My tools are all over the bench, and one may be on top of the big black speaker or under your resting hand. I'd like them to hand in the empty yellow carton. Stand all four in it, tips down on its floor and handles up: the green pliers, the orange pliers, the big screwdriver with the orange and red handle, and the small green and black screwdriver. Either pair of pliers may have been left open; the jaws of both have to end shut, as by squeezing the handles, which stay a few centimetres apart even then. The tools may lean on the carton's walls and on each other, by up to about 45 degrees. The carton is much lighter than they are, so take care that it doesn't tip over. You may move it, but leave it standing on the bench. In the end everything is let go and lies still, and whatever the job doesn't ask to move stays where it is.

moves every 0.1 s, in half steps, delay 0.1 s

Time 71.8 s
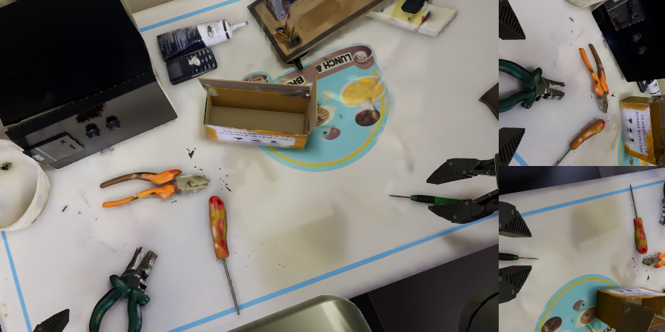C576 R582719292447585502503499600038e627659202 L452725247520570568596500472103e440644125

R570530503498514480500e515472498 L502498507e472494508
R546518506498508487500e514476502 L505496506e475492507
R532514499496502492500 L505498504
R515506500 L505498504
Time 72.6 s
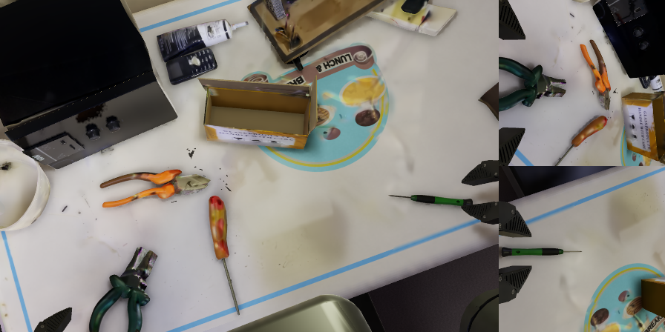C576 R596725293458591505511500599038e629655202 L452726248521571567595500470103e436644127

hold
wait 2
L501524509500498500500
L505548518500496500500
L508558521
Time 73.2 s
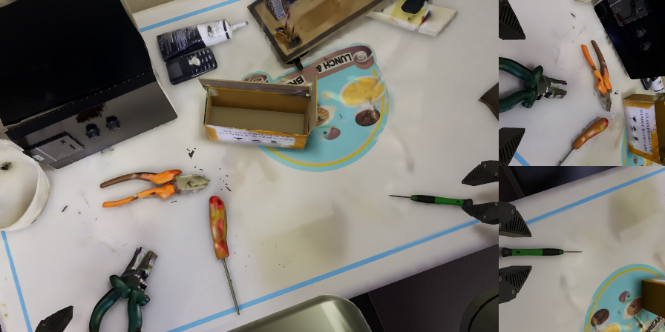C576 R596725293458591505511500599038e629655202 L452729249520571568596501471103e435646128

L510560522499496497500
L507554517
L505546510
L503534505
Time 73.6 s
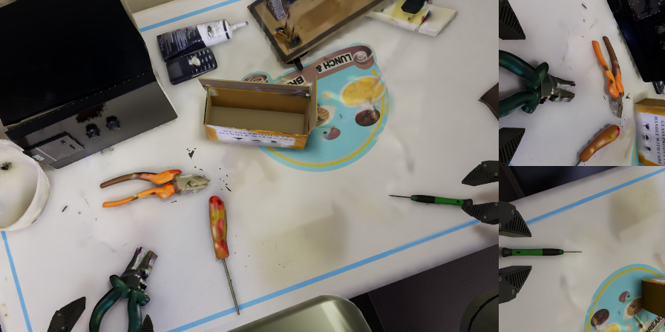C576 R596725293458591505511500599038e629655202 L454740252519571568596499473103e432655132

L501524503
L501514503
L499510502
L499500497501500503491
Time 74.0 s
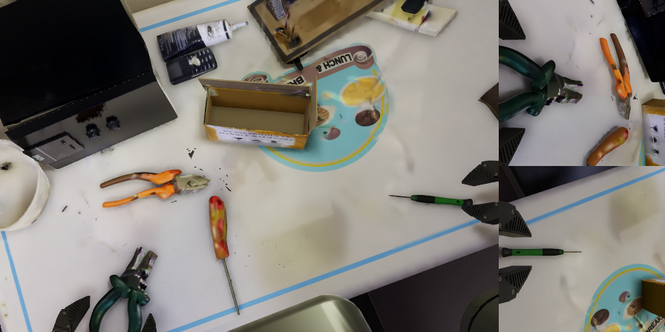C576 R596725293458591505511500599038e629655202 L454745252519571568596499473103e432658133

L499492491501500503491
L499488489500500500479
L497488491500500500483
L499490491501500498474
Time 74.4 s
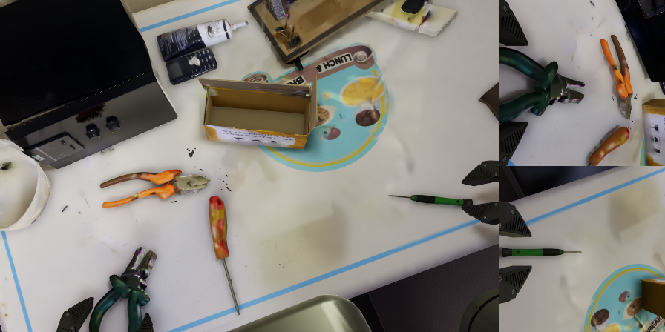C576 R596725293458591505511500599038e629655202 L453744251519571568596500473088e432656132

L499492491500500500481
L500496494500500500460
L499498497500500500460
L500500500500500500460
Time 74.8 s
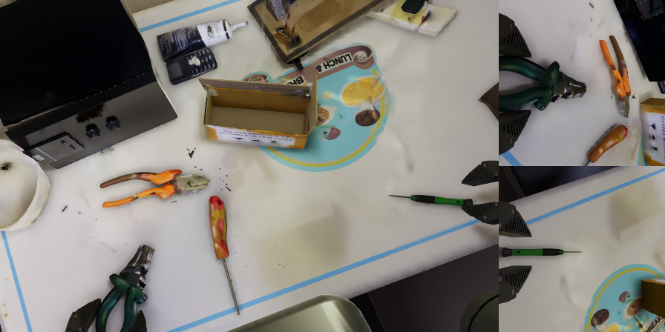C576 R596725293458591505511500599038e629655202 L453742250519571568596500473067e433654131

L500500500500500500460
L500500500500500500460
L500488500
L500476500
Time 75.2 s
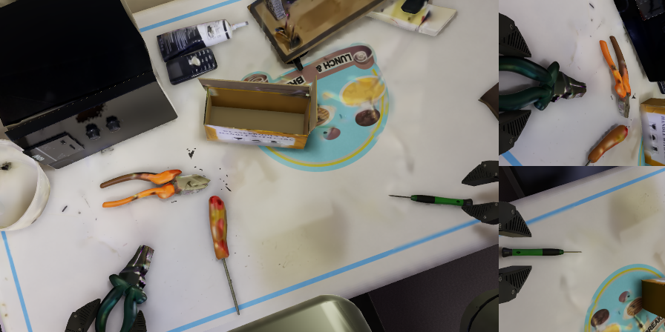C576 R596725293458591505511500599038e629655202 L453742249519571568596500473067e433653131

L503460503
L503452503
L503458503
L501468503
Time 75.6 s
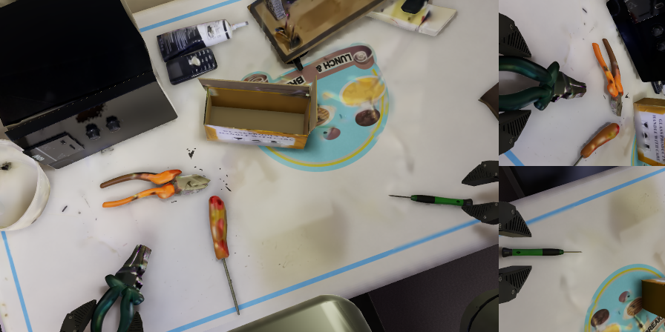C576 R596725293458591505511500599038e629655202 L453735249519571568596500473067e433650129

L501482503
L501492503
L501496503
L501496503
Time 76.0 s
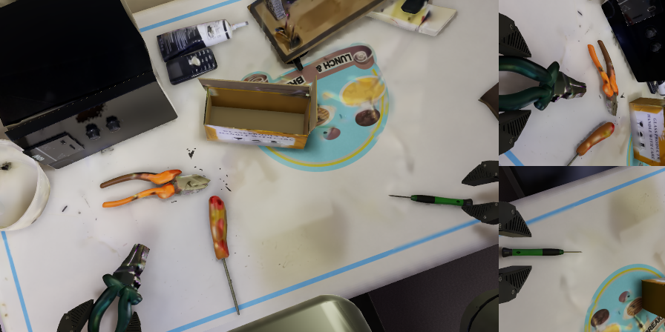C576 R596725293458591505511500599038e629655202 L453733249519571568596500473067e434649129

L501496503
L503496503
L503496503
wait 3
L505482510504504508490
L509464519508510515490
L530456551521526532490
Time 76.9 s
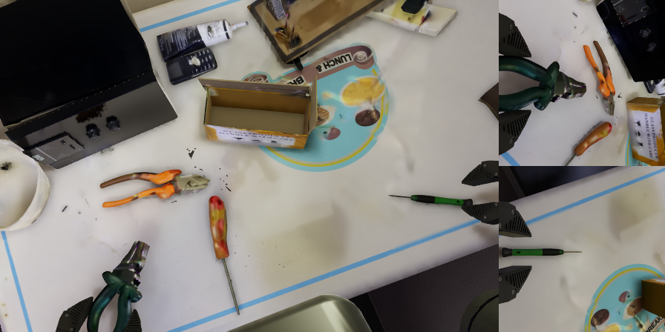C576 R596725293458591505511500599038e629655202 L453730251517570569596504471067e432649130

L542460578531540548490
L560466588532544539490
L556474587527542534490
L547482578518538529490
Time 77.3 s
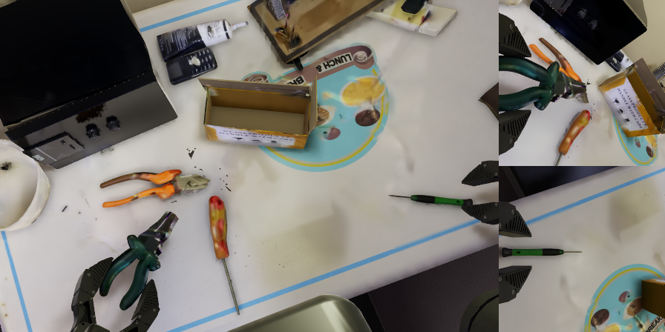C576 R596725293458591505511500599038e629655202 L461723266518561578579538452067e417654142

L538480571516534524490
L536478566514532523490
L533480561512532523490
L535474561512534523490
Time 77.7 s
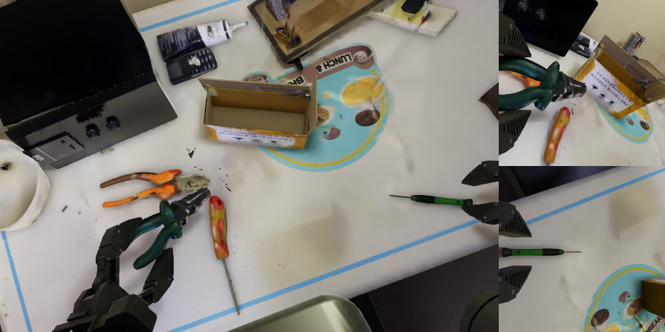C576 R596725293458591505511500599038e629655202 L470719280527557578557556439067e406663161

L531472562511534524490
L534466565511534526490
L536464566510538528490
L538458566509542530490
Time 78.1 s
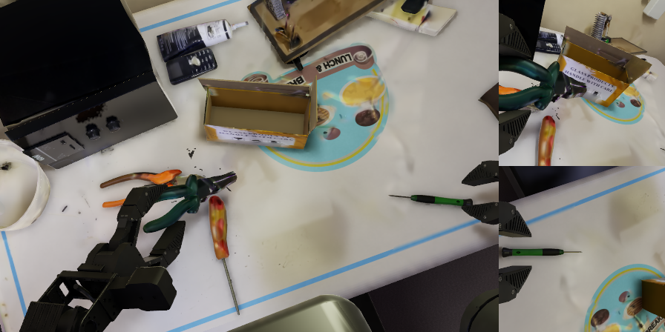C576 R596725293458591505511500599038e629655202 L478714291537559572527567431067e404672177

L533456569510542535490
L535450570511544539490
L535450570508546540490
L532448571509548545490
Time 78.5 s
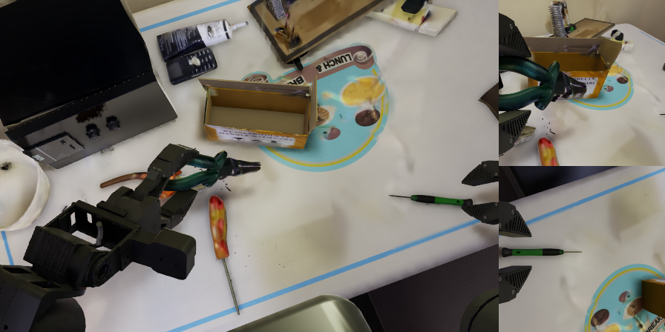C576 R596725293458591505511500599038e629655202 L486706303544567561485572432067e405676201

L530446572512548550490
L530444570512552554490
L530446570513554559490
L524452570514554561490
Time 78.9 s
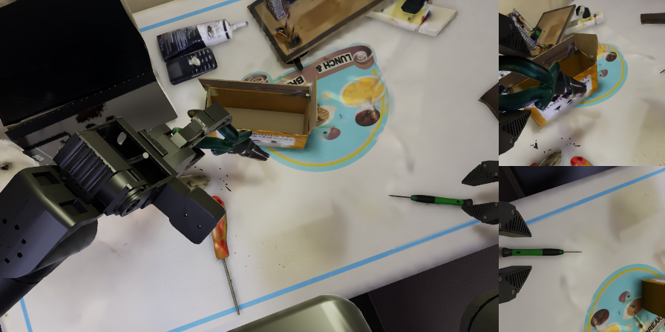C576 R596725293458591505511500599038e629655202 L494697315538579549436560452067e410669231

L521458565514556561490
L512470561514552557490
L508478555514546555490
L501488542513536546490
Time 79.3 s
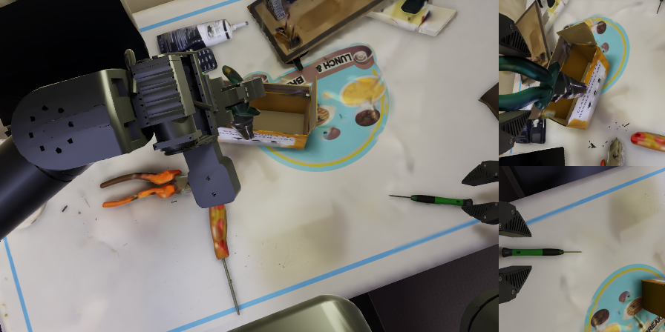C576 R596725293458591505511500599038e629655202 L499690326521587545404528491067e422652255

L500490534512530535490e534430538
L495496528507518523490e520446523
L497498524505510516490
L496502513502504507490
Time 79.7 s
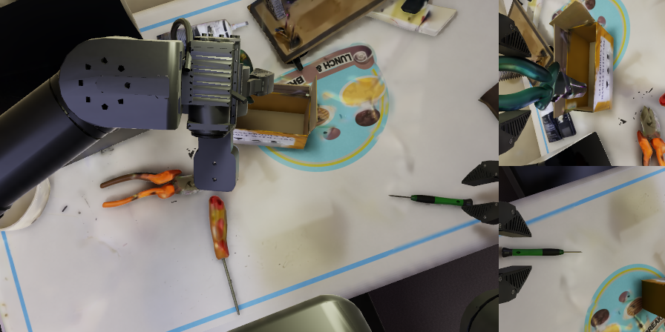C576 R596725293458591505511500599038e629655202 L500688332510587547401505511067e429640263

L498500508
L496498505
L497498503
L497498503
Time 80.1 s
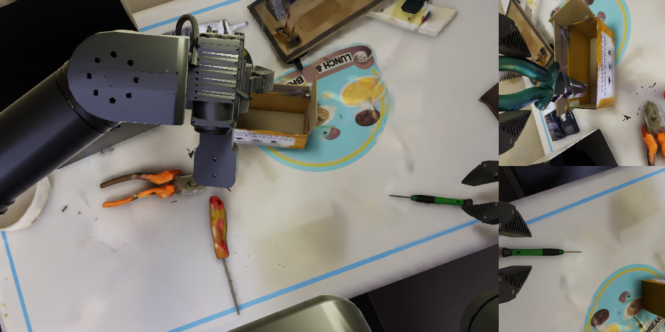C576 R596725293458591505511500599038e629655202 L500688333509587548401503513067e430639264

L497498503
hold
L499516504
L496534505
L495564503
L495582503500498500490
L496586499
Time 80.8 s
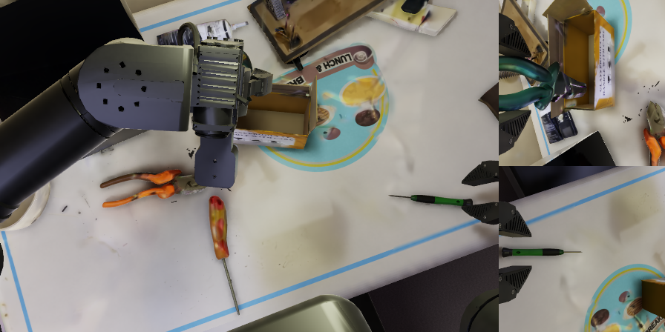C576 R596725293458591505511500599038e629655202 L500696334509587549401503513067e430642263

L497582495
L499568496
L497558497
L499540497
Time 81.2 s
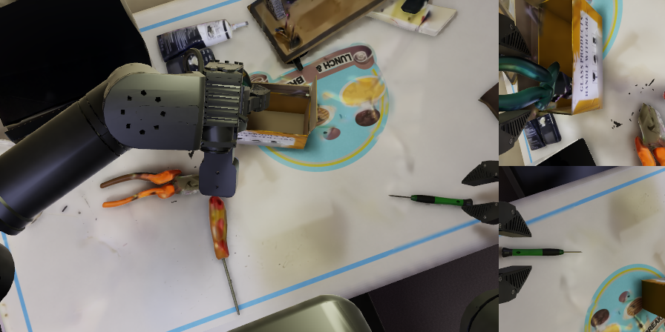C576 R596725293458591505511500599038e629655202 L500711334509587549401503513067e430649261

L499530497
L500520500
L498516499
L501508498500498500514
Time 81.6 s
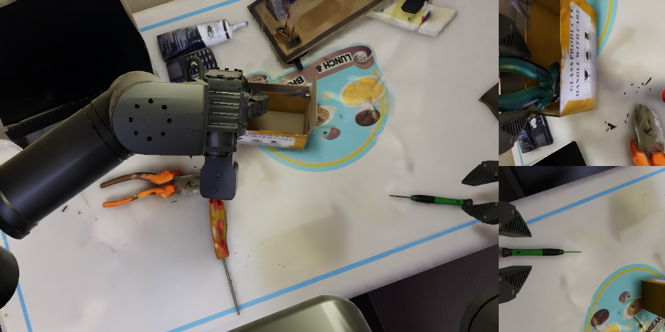C576 R596725293458591505511500599038e629655202 L499716334509587549401503512067e431651261

L501504498500498500509
L501502498500500500507e497492501
L501504498e497492501
L498504499
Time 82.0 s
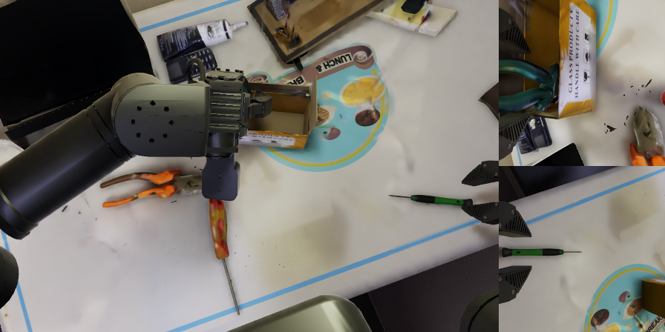C576 R596725293458591505511500599038e629655202 L500716334509587549401504512075e431651261

hold
hold
hold
hold
hold
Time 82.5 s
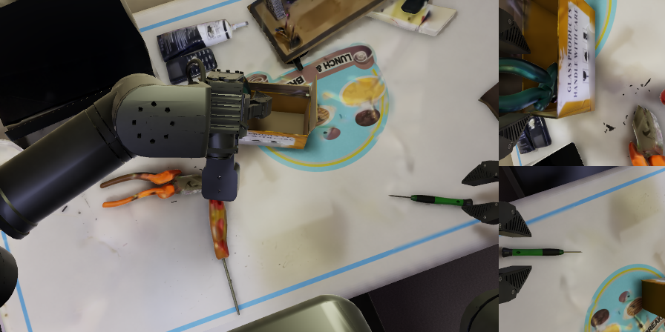C576 R596725293458591505511500599038e629655202 L500717334509587549401503512075e430651261

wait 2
L495488488
L492476479498498499500
L481474460489482488500
L471478445480466477500
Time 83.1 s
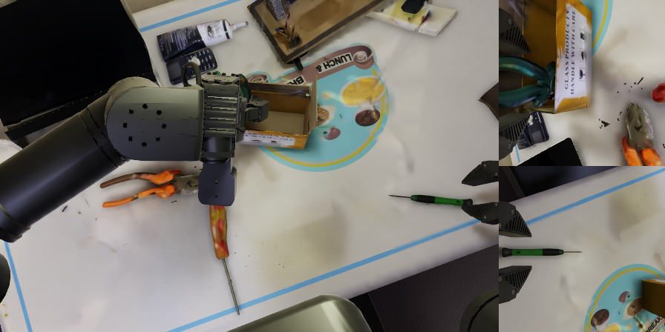C576 R596725293458591505511500599038e629655202 L498714331509588547400505508075e427651259

L453504435474452469500
L447522429471444466500
L435536427467438464495
L432538430467436464495
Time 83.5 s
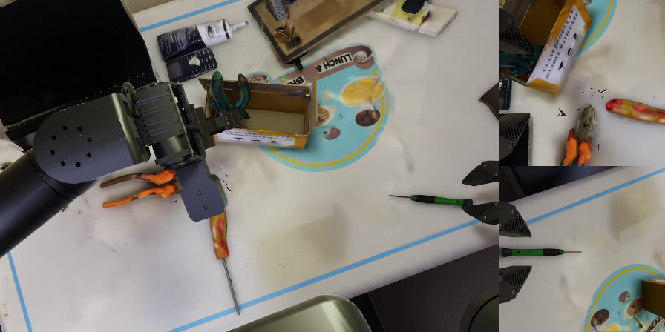C576 R596725293458591505511500599038e629655202 L487716317514593533409525468075e416658247

L428532442465434466491
L434524450464432468493
L441516462463430472494
L449512467460430473500
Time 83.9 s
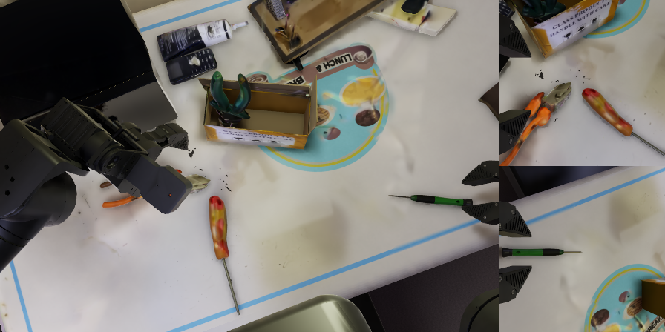C576 R596725293458591505511500599038e629655202 L473722306525595518445529422066e406665230

L462510480464436476500
L471510487465442477500
L484512491471454480500
L487512496475462486500
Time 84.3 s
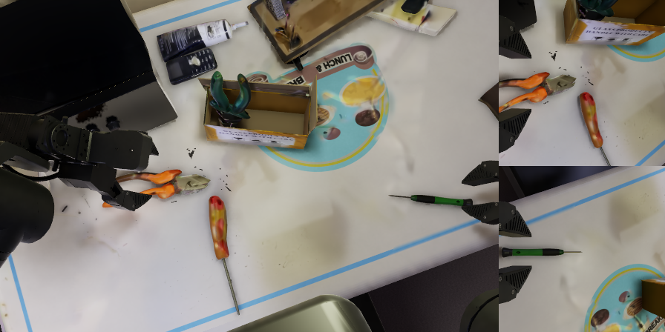C576 R596725293458591505511500599038e629655202 L465724302537593506490511401064e404669224

L499510497484476491500
L503510499492486493500
L505506497495494494500
hold
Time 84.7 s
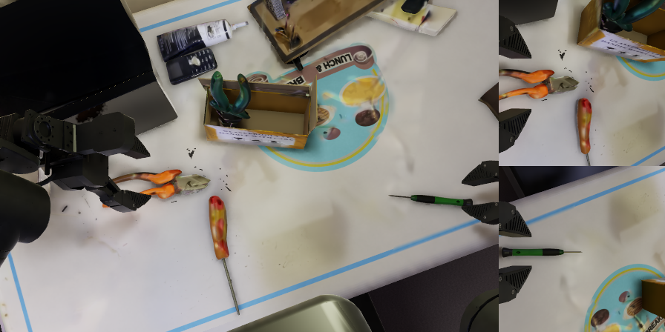C576 R596725293458591505511500599038e629655202 L464726301542591503507500400064e405670223

hold
hold
hold
hold
hold
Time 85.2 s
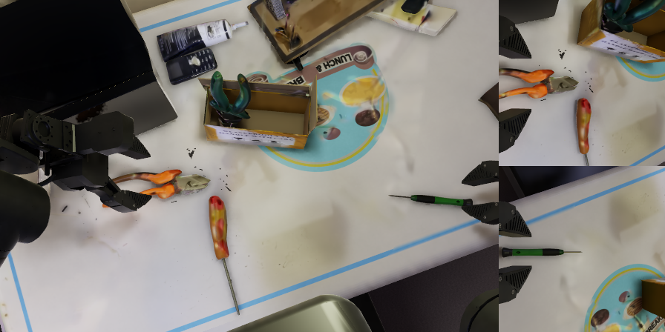C576 R596725293458591505511500599038e629655202 L464726301543590503507500400064e406671222

hold
L500520500
L502540501
L502554501
L502554501
L501548498
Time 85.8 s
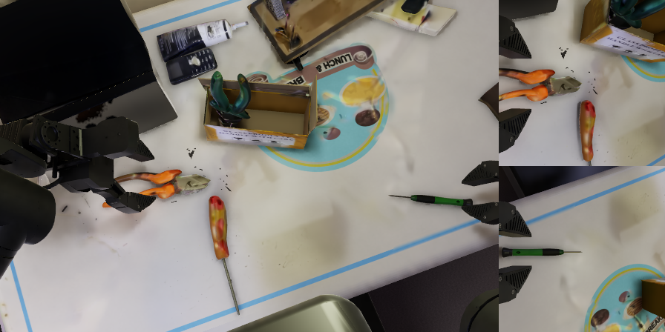C576 R596725293458591505511500599038e629655202 L465734302543590503507500400064e407673222

L499544497
L499532497
L499524497
L500514500
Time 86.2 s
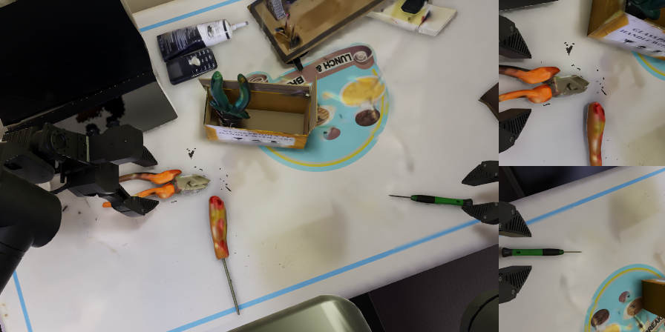C576 R596725293458591505511500599038e629655202 L465741302543590503507500400064e409675222

L500512500
L497504501499502502490
L498500499499502502490
L497498501499500502481
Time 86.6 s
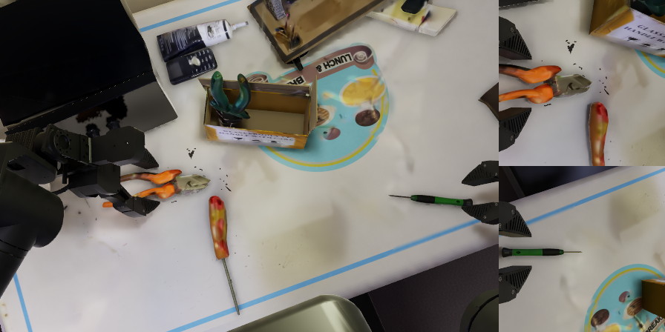C576 R596725293458591505511500599038e629655202 L465743302543590502506499400060e409675222

L496498501500500500486
L497498501502500501460
L497500501502500501460
L497500501499500502460
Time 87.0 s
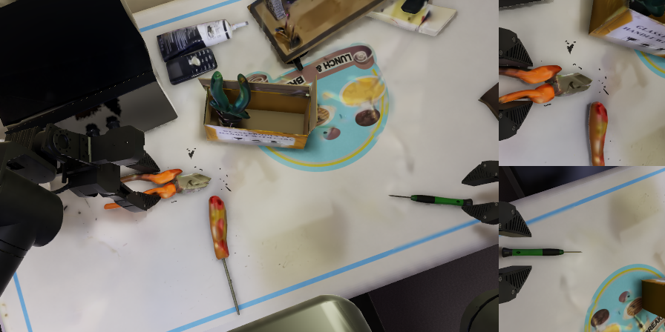C576 R596725293458591505511500599038e629655202 L465742302543590502506500400045e409675222

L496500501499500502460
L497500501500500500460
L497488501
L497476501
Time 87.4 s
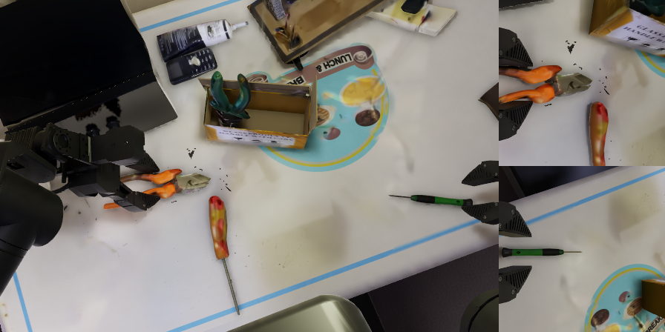C576 R596725293458591505511500599038e629655202 L464742301542591502506499400045e409675222

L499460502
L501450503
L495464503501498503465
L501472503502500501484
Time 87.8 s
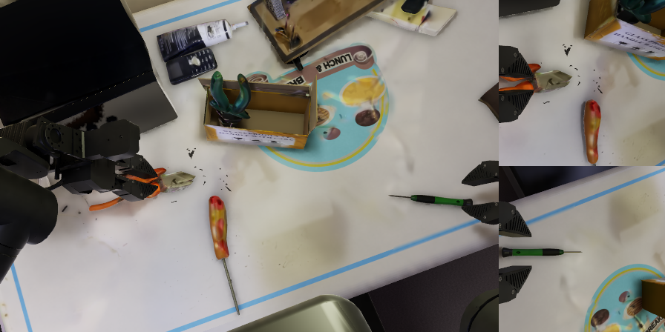C576 R596725293458591505511500599038e629655202 L464735302542591502506499400009e408673222

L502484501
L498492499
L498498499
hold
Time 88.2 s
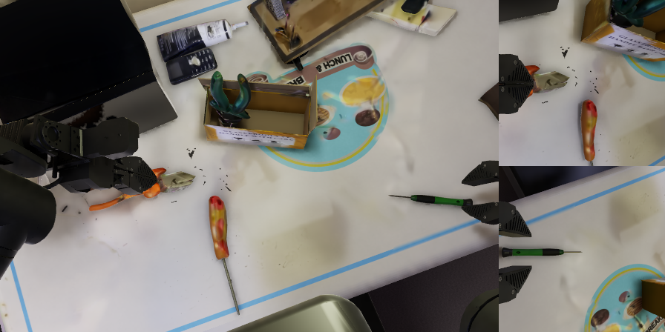C576 R596725293458591505511500599038e629655202 L464733302542591503506500400000e407673222

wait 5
L496500499499498497540
L492500500499498496540
L483502501500494494540
L479504502500492492538
L477510499500494492526
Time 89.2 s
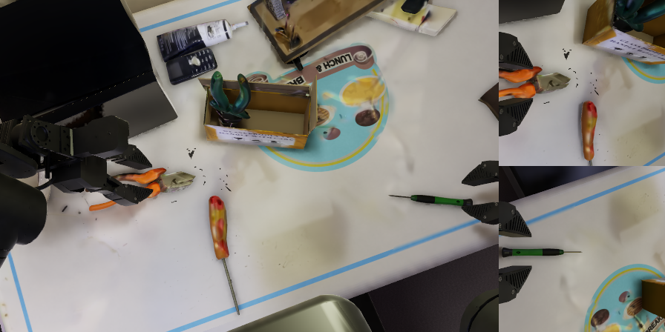C576 R596725293458591505511500599038e629655202 L463732302546589504509500400043e406673221

L479516500500494494515
L485524500499494496505
L492530500
L497536497
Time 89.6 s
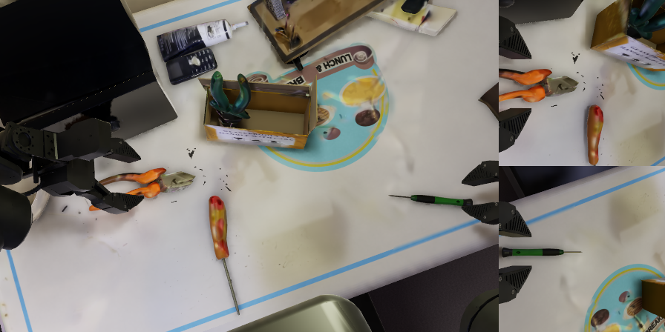C576 R596725293458591505511500599038e629655202 L459735302550587506512500401063e406673218

L501538498
L503532497
L501524496
L501516498
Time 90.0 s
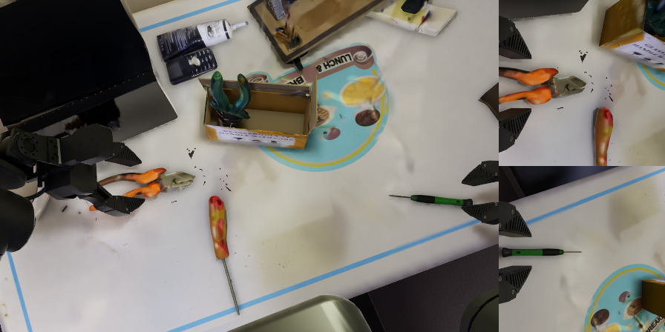C576 R596725293458591505511500599038e629655202 L459741302550587506513499401063e407675218

L503512499
L503506499500500500489
L501502498500500500489
L499500497500500500482
